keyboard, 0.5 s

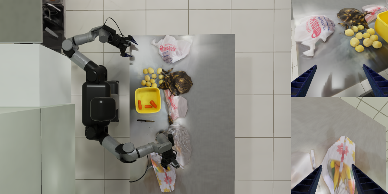R 160 1789 -556, 24 54 -81, -82 -33 -47, 62. L -120 1833 342, 77 56 -32, -38 -2 -93, 103. Camera 1993, -2 100 -1, 100 2 0

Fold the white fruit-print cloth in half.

R> d1 r1 w2 x1
